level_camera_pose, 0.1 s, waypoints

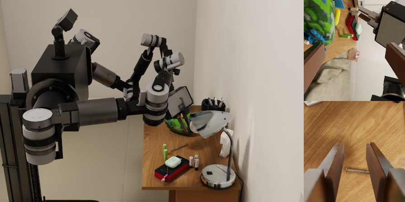R 152 968 1750, 42 89 -18, -70 19 -69, 20. L 91 882 2017, 12 40 -91, 5 -92 -39, 58. Camera 1083, 0 43 90, 100 0 0
R538742687542589482430519431020 L523721754512540409505408461058

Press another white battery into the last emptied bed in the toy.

R540750668536575445416500445020 L521724734512540409505408461057
